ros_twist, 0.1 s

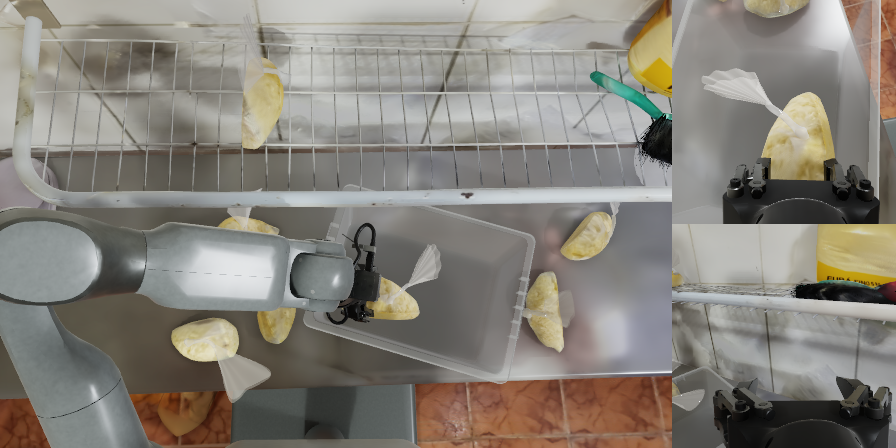R 298 -563 387, 82 49 -28, 51 -86 -3, 89. L 321 -95 152, 5 -39 -92, -98 15 -12, 52. Camera 163 -5 1158, 28 -2 -96, 0 -100 2

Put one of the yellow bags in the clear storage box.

right_twist: {linear: {x: 0.000, y: 0.000, z: 0.000}, angular: {x: 0.00, y: 0.00, z: 0.00}}
right_gripper: {position: 0.089}
left_twist: {linear: {x: 0.013, y: 0.018, z: -0.098}, angular: {x: 0.22, y: 0.00, z: -0.43}}
left_gripper: {position: 0.013}
